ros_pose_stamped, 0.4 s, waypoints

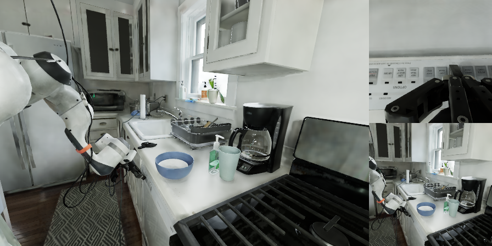R 620 199 -161, 51 -33 -80, 54 84 0, 0. Camera 16 -403 365, 85 47 -21, 49 -87 4
pose: {position: {x: 0.6198, y: 0.1989, z: -0.1610}, orientation: {x: 0.269, y: 0.909, z: -0.089, w: 0.306}}
gripper: {position: 0.0000}

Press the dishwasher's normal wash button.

pose: {position: {x: 0.6257, y: 0.2001, z: -0.1675}, orientation: {x: 0.263, y: 0.912, z: -0.090, w: 0.303}}
